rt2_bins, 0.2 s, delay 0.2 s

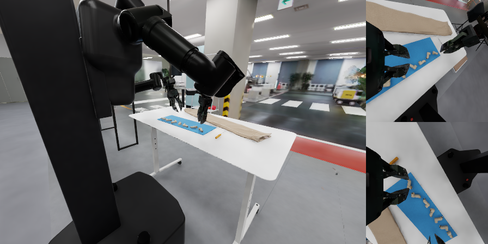R 372 -201 77, 0 20 -98, 51 84 17, 31. L 398 27 104, -5 -57 -82, -89 40 -23, 20. Camera -281 -703 361, 66 67 -33, 71 -70 0

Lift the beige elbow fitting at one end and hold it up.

0 131 128 124 118 122 188 175 133 109 127 122 123 120 204
